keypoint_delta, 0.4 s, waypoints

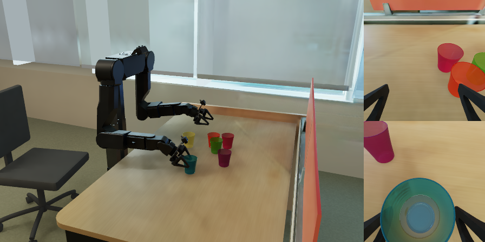R 35 781 1516, 80 57 -17, -20 -1 -98, 85. L 176 712 1954, 86 39 -33, -35 0 -93, 99. Camera 843, 0 34 94, 100 0 0

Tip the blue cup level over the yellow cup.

R506502505496501494501502512 L500500500502500504498500496
